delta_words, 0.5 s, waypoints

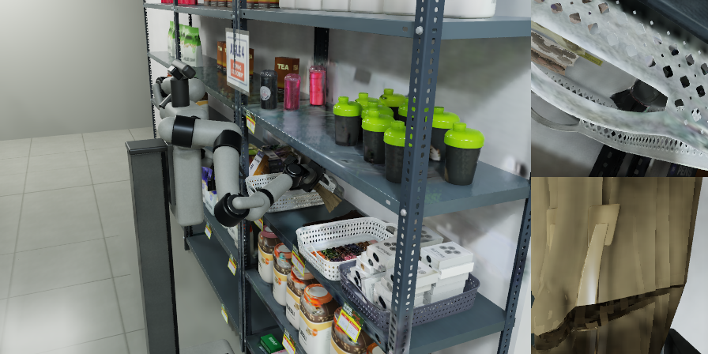R 175 657 1738, 22 58 79, 65 -69 32, 39. L -114 699 1897, 73 63 26, -59 41 70, 89. Camera 815, 0 34 94, 100 0 0

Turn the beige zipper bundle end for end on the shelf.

R left 8 up 11 away 33 tipaway 15 cw 24 tipleft 9 close 39
